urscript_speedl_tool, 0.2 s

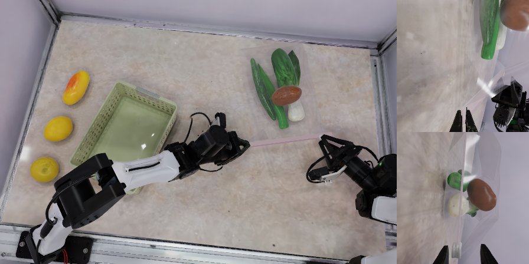R 382 852 258, -58 24 78, -15 -97 18, 32. L 152 868 251, 81 51 29, 48 -86 18, 4. Camera 920, 1 95 32, 100 -1 0

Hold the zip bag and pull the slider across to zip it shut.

speedl(in_tool([0.001, 0.000, 0.025, 0.00, 0.00, 0.00]), a=5) # right
rq_move(174) # right
speedl(in_tool([0.000, 0.000, 0.000, 0.00, 0.00, 0.00]), a=5) # left
rq_move(255) # left
